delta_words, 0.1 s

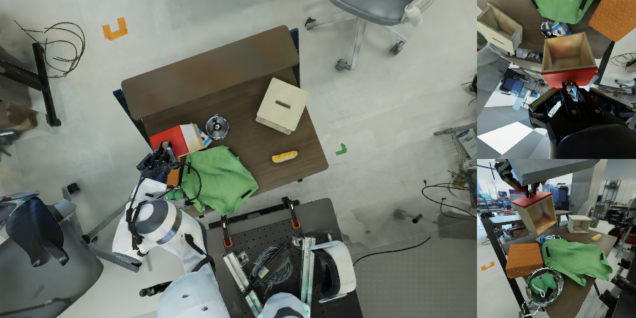R -221 876 94, 11 57 82, -94 33 -11, 23. Camera 1126, 0 100 6, 100 0 0

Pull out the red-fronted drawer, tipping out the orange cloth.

R right 30 up 3 near 12 tipnear 6 ccw 7 tipright 10 close 23
